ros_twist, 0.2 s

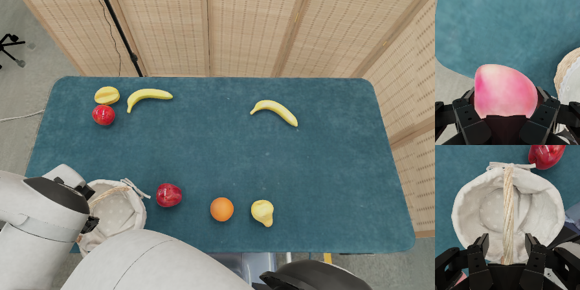R 244 356 209, 0 0 -100, -48 -88 0, 51. L 173 549 124, -8 -15 -99, 55 -83 8, 73. Camera 238 12 851, 36 4 -93, 14 -99 1

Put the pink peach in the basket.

right_twist: {linear: {x: -0.001, y: -0.001, z: 0.038}, angular: {x: -0.01, y: 0.01, z: 0.00}}
right_gripper: {position: 0.051}
left_twist: {linear: {x: 0.000, y: 0.000, z: 0.000}, angular: {x: 0.00, y: 0.00, z: 0.00}}
left_gripper: {position: 0.033}
